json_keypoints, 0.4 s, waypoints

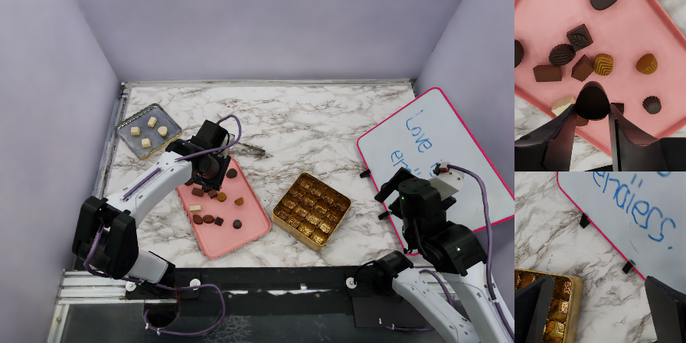R 172 -320 217, 81 -32 -49, -47 -85 -24, 88. L 265 169 109, 36 -14 -92, -34 -94 1, 30. Camera -176 45 953, 50 0 -87, -1 -100 0
{"right": {"points": [74.0, -282.1, 275.6, 197.2, -274.1, 229.6, 146.0, -366.2, 204.2]}, "left": {"points": [222.2, 184.9, 220.2, 256.8, 145.0, 109.6, 273.8, 192.1, 109.3]}}

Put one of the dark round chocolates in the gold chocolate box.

{"right": {"points": [98.1, -370.1, 278.9, 189.7, -445.2, 221.4, 89.6, -486.7, 218.3]}, "left": {"points": [200.7, 46.4, 237.2, 239.3, 26.1, 123.7, 240.8, 65.4, 124.0]}}
